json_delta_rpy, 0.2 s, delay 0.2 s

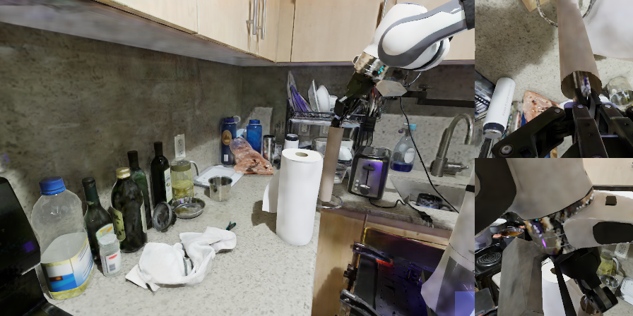R 344 -284 362, 39 -14 -91, 34 94 0, 9. Camera 221 561 486, 49 -81 -32, -85 -53 2

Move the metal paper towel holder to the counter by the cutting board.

{"arm": {"position": {"x": 23.7, "y": -14.6, "z": -6.0}, "rotation": {"roll": 0.2, "pitch": -0.3, "yaw": -0.9}, "grip": 0.00}}
